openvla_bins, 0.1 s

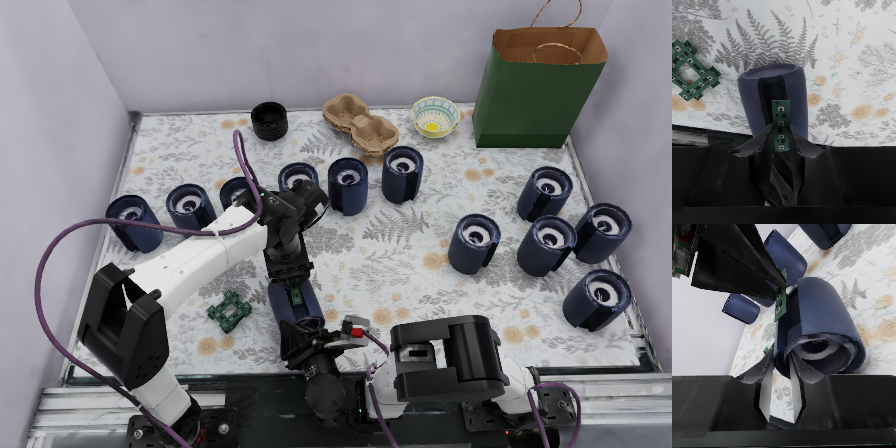R -84 186 913, -31 -79 53, 65 24 73, 16. L -82 105 923, -1 33 94, 97 -23 9, 16. Camera 952, -3 -54 -84

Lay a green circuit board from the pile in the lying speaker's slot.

128 128 127 128 128 128 0 128 128 129 120 124 125 0
